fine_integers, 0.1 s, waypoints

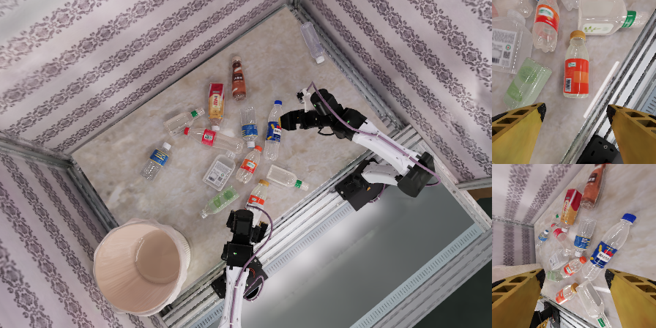R 328 -174 208, 56 49 -67, -15 -73 -67, 79. L 140 139 123, 24 -39 -89, -86 -51 0, 81. Camera 148 148 1368, 12 -9 -99, -61 -80 0
32833,-17365,20834,-23513,4536,-6555,7895,14046,13890,12302,24790,-14032,5982,8069

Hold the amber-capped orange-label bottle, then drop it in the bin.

32844,-17432,20878,-23551,4514,-6688,7944,15109,12303,8351,25113,-13576,6149,7972
